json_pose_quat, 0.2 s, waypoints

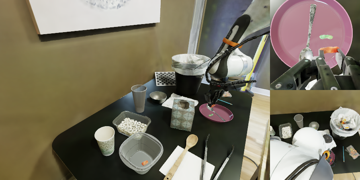R 373 -210 81, 0 0 -100, 41 91 0, 28. Camera 214 600 562, 63 -62 -47, -72 -70 -4
{"arm": {"position": [0.373, -0.210, 0.081], "rotation": [0.000, 0.209, 0.978, 0.000], "gripper": 0.028}}

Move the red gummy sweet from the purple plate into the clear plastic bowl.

{"arm": {"position": [0.373, -0.203, 0.112], "rotation": [0.001, 0.194, 0.981, 0.000], "gripper": 0.000}}
